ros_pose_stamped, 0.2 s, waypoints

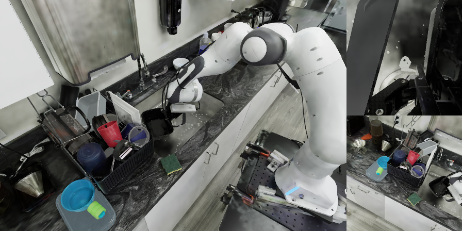R 651 -69 -51, 18 26 -95, 62 72 31, 10. Camera 219 557 784, 37 -59 -72, -84 -54 0
pose: {position: {x: 0.6510, y: -0.0689, z: -0.0512}, orientation: {x: 0.339, y: 0.928, z: 0.153, w: 0.039}}
gripper: {position: 0.0105}

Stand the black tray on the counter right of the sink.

pose: {position: {x: 0.6006, y: -0.1352, z: 0.0024}, orientation: {x: 0.444, y: 0.882, z: 0.146, w: 0.060}}
gripper: {position: 0.0002}
